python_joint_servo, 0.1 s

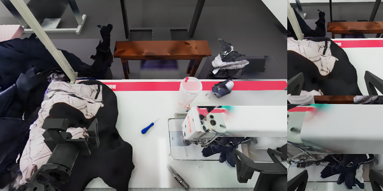R joints 39 -5 -3 137 -5 -47 -2, 366 -244 217, 79 -1 -62, 1 -100 3, 89. L joints -31 4 2 -125 4 27 -1, 444 254 213, 92 2 -38, 1 -100 -2, 89. Camera 305 46 621, 51 3 -86, 3 -100 -2
right.servo_j([0.673, -0.081, -0.056, 2.386, -0.086, -0.813, -0.032])
right.gripper.move(0.089)
left.servo_j([-0.535, 0.078, 0.037, -2.187, 0.070, 0.472, -0.012])
left.gripper.move(0.089)

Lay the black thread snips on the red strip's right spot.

right.servo_j([0.673, -0.092, -0.061, 2.393, -0.091, -0.820, -0.019])
left.servo_j([-0.535, 0.089, 0.035, -2.188, 0.072, 0.479, 0.003])
